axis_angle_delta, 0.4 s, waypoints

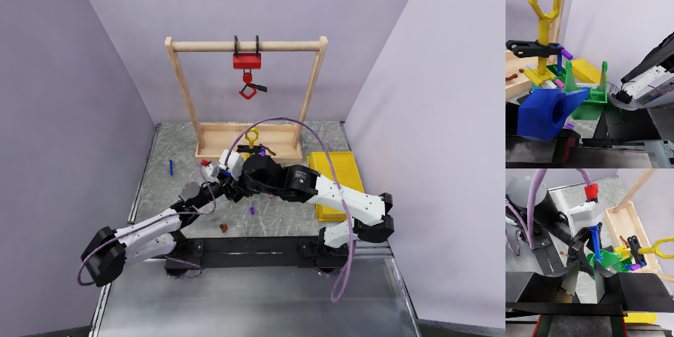R 148 48 349, 45 71 -55, 89 -41 20, 31. L 193 27 265, 50 -86 13, -81 -40 43, 70. Camera -184 0 968, 53 -1 -85, -1 -100 0

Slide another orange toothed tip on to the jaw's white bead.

right position: -5.3 4.7 -12.9; rotation: -0.19 0.17 0.97 37.7; gripper: 3.9
left position: 3.2 10.5 -7.0; rotation: 0.25 0.94 -0.23 23.3; gripper: 2.8
